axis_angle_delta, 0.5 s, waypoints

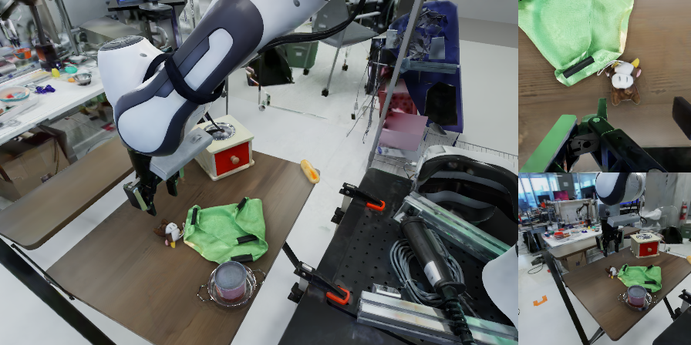R 678 180 127, 0 0 -100, -8 100 0, 65. Camera 231 478 630, 41 -64 -65, -84 -54 0

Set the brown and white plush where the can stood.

done
